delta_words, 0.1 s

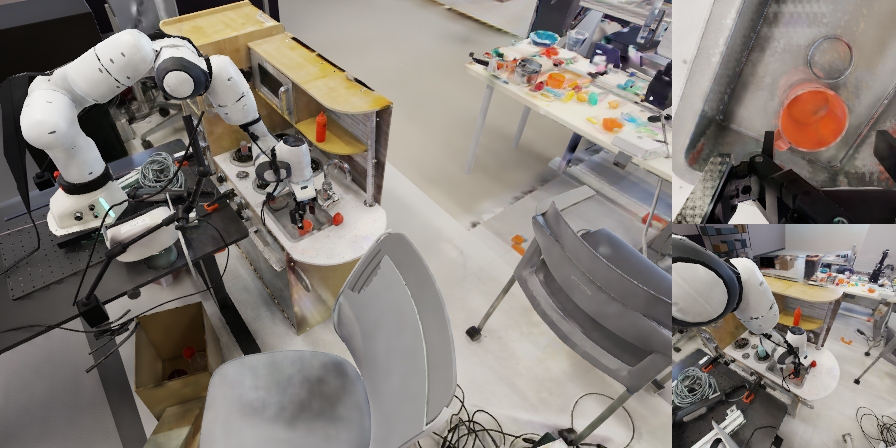R -110 1122 1102, 5 100 0, 47 -2 88, 78. Camera 1118, 0 72 69, 100 0 0

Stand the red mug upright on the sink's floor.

R left 14 up 65 near 2 tipnear 1 tipleft 1 open 1
